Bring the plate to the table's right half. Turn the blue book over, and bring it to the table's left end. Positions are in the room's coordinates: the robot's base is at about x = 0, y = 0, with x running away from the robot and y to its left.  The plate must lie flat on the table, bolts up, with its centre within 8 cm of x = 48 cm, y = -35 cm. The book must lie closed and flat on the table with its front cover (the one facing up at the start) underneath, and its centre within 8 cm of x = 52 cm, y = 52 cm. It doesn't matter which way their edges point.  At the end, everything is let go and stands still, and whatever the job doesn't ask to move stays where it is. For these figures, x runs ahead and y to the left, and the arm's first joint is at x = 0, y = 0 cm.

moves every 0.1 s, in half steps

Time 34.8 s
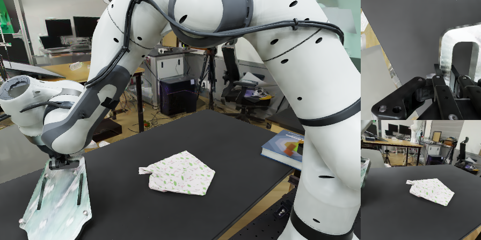C524 R407609421493584554513554417016e514497366

R528334492558506508490
R528334494558506508490
R528334492559506509490
R528332492559506509490
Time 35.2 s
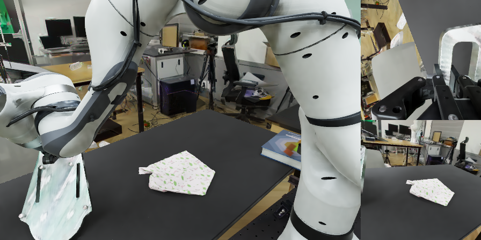C524 R408593417491566574511575435016e517491356

R527330490560506511490
R524358499545506508490
R521356498546506510490
R527350504546508510490
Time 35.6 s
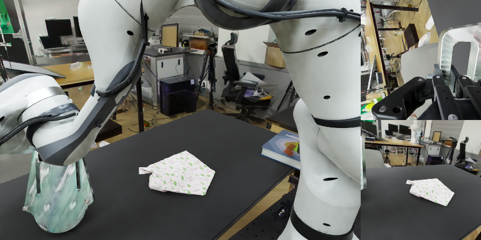C524 R409582413489548587508588453016e519489350

R533336507550508510490
R530354509539508509490
R550348526531512506490
R544362527520510508490
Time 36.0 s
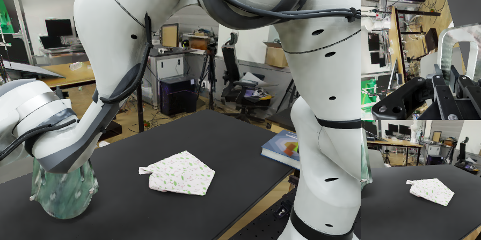C524 R412575413491534594506594466016e520488347

R561348542522514507490
R550358535519510506490
R562360544517514507490
R572366550514516506490
